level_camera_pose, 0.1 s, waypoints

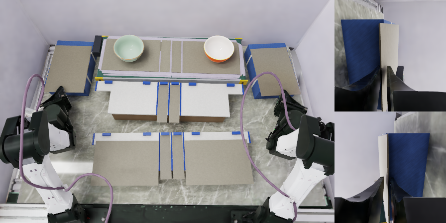R 464 842 447, 49 16 86, 1 98 -19, 14. L -428 843 466, -50 16 85, 1 -98 19, 12. Camera 914, 0 91 41, 100 0 0
R616711362549516586501598481014 L393711367450516585501402519012

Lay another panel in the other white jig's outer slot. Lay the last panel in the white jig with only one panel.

R616701362551514585501599483000 L393701367448515584500401517000
